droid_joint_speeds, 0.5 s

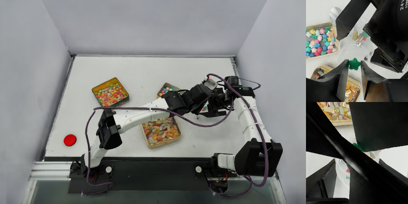R joints -4 74 64 -60 -19 78, 274 -233 173, 35 31 -88, 90 14 40, 73. L joints -68 122 121 -40 -19 -17, 251 -202 214, 56 -54 -62, -69 -72 1, 21. Camera -175 10 943, 52 -1 -86, 0 -100 1

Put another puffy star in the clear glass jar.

[0.00, 0.00, 0.00, 0.00, 0.00, 0.00, 0.63, 0.00, 0.00, -0.01, 0.01, 0.00, 0.00, 0.79]
